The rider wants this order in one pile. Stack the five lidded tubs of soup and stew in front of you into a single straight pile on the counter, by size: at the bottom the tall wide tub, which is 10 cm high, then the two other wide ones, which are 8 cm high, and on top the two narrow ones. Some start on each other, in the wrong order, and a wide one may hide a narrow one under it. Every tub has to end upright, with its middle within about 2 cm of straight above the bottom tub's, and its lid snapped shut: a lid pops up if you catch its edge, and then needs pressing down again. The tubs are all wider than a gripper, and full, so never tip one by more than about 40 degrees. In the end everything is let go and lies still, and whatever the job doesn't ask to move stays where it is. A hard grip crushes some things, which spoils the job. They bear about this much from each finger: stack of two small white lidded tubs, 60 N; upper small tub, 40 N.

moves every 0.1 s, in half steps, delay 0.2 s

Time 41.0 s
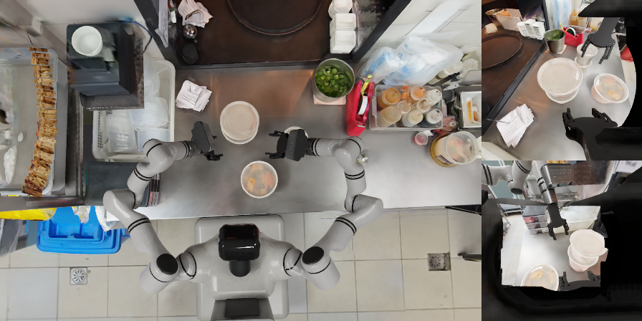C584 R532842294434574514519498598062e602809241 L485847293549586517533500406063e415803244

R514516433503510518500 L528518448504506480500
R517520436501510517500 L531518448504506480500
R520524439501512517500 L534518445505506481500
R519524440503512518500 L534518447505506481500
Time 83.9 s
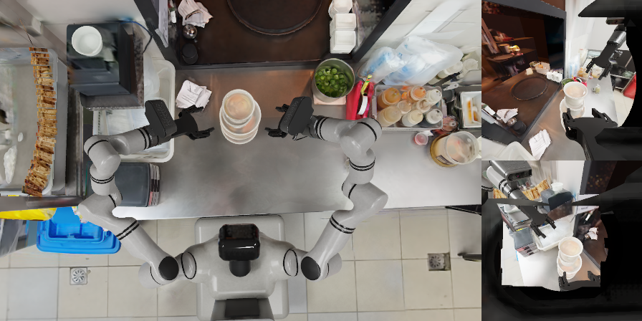C584 R529778306448581527545500589062e584750253 L480778306570562537547500412063e411768245

hold
hold
hold
hold
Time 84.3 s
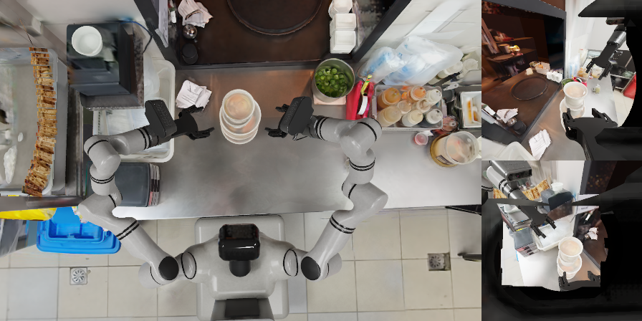C584 R529778306448581527545500589062e584750253 L480778306570562537547500412063e411768245

done
